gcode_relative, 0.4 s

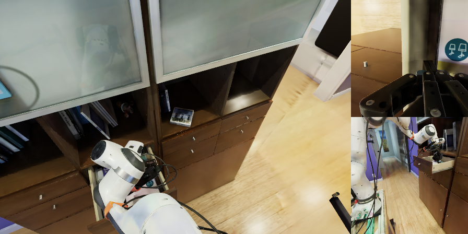R 641 -6 288, 1 -46 -89, -1 89 -46, 1. Camera 229 63 1123, 61 -27 -74, -40 -92 0

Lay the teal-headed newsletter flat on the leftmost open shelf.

G91 G1 X-1.4 Y-4.8 Z-17.0 A-3.8 B0.2 C-0.3 S2.0
